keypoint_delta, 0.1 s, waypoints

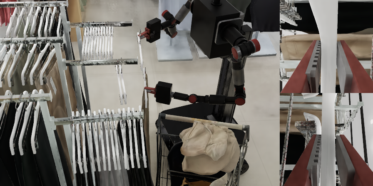R 3 1178 1901, -75 1 -66, 0 -100 -1, 13. L 42 1414 1660, -95 0 31, 0 100 0, 13. Base. Head 0 32. Camera 2384, 0 66 75, 100 0 0

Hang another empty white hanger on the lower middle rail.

R505500416496488506496513506 L500500500500488501500514501 B500500500 E500500
